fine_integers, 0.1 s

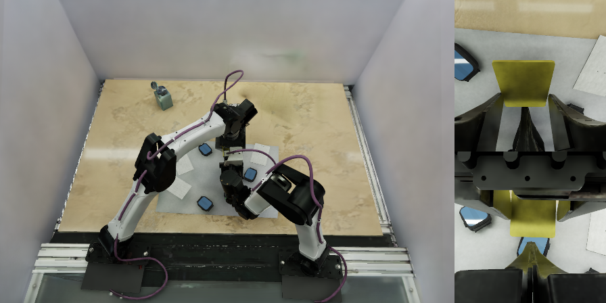R 341 -30 49, 97 13 -20, 13 -99 -1, 0. L 385 -28 70, 37 0 -93, 5 -100 2, 53. Camera -156 -34 966, 50 1 -86, 6 -100 2
34143,-3006,4899,-23650,-1402,-19231,0,38476,-2840,6979,30787,879,5884,5340

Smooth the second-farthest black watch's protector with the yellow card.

34123,-2985,4900,-23662,-1423,-19222,0,38526,-2940,5809,30893,990,5743,1260
